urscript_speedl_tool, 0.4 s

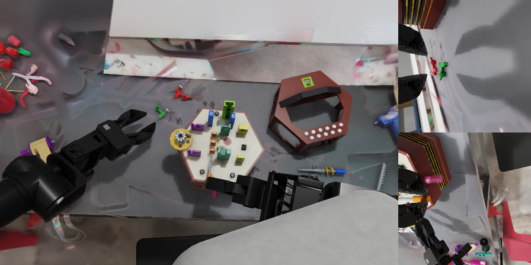R 26 764 127, -60 76 26, -76 -64 10, 11. L -139 858 318, 54 59 60, -69 -10 72, 31. Camera 914, 0 95 31, 100 0 0

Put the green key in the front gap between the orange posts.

speedl(in_tool([0.000, -0.001, 0.001, 0.00, 0.00, 0.00]), a=5) # right
rq_move(255) # right
speedl(in_tool([0.003, 0.002, 0.004, -0.01, -0.04, -0.01]), a=5) # left
rq_move(173) # left
